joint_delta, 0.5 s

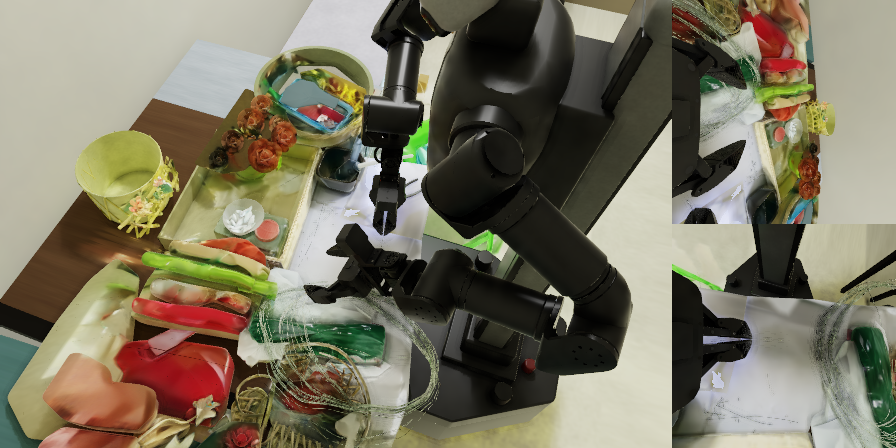R joints -55 -26 107 -119 -41 65 2, 166 4 39, -6 25 -97, 98 21 -1, 1. L joints 60 13 5 -143 10 25 1, 263 233 173, 80 -11 -59, -15 -99 -1, 92. Camera 14 756 1264, 19 -50 -84, -94 -35 0

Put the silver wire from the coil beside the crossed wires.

R448549488612540445615499
